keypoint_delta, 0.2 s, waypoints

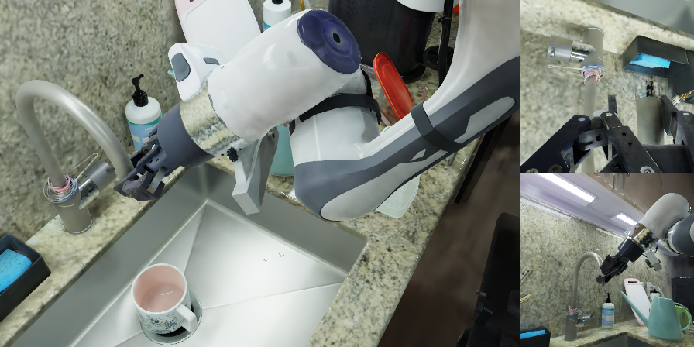R -173 476 424, -70 70 14, -19 1 -98, 42. Camera 871, 0 74 67, 100 0 0

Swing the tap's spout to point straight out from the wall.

R509494495506502516499501481
